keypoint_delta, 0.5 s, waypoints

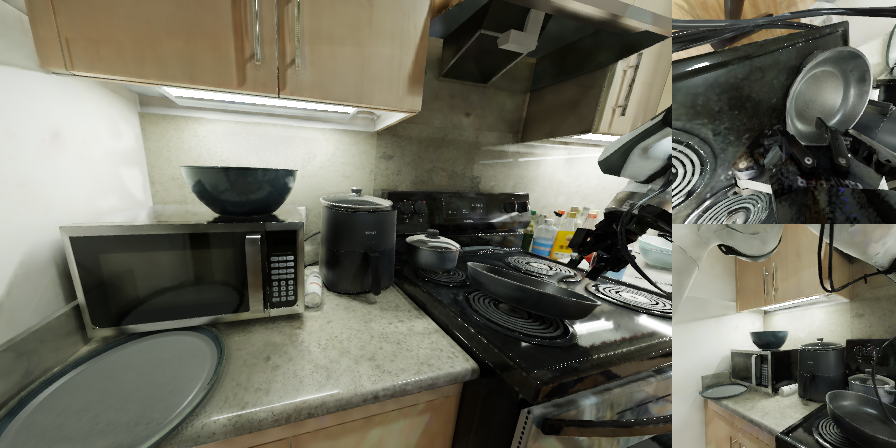R 656 223 522, -49 87 -3, -87 -48 13, 55. Camera 337, 1 21 98, 100 -3 0

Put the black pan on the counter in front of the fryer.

R524512516486494492496494490
